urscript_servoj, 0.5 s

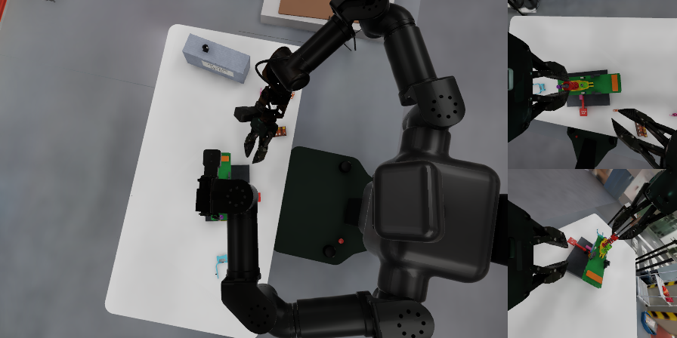R joints -86 -65 110 -110 -96 26 14, 403 -92 122, 15 75 -65, 67 -56 -49, 34. L joints -88 20 -90 -96 0 86 -83, 480 69 191, 0 1 -100, -98 -18 0, 24. Camera 368 57 1193, 2 -11 -99, -98 -22 1
servoj([-1.5065, -1.1293, 1.9178, -1.9214, -1.6797, 0.4494, 0.2379]) # right
rq_move(162) # right
servoj([-1.5433, 0.3440, -1.5643, -1.6715, 0.0073, 1.5035, -1.4410]) # left
rq_move(191) # left

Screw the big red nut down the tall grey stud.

rq_move(163) # right
servoj([-1.5729, 0.4799, -1.6192, -1.7412, -0.0145, 0.9171, -1.4633]) # left
rq_move(255) # left
